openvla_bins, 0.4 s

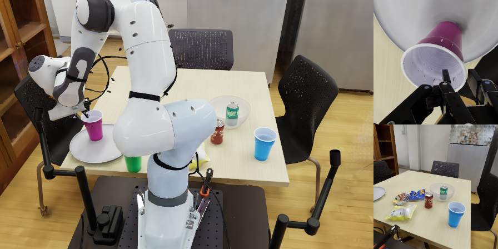R -439 -35 1372, 19 49 85, -94 34 1, 30. Camera 919, 0 -80 -60

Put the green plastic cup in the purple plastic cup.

163 103 69 127 162 155 87
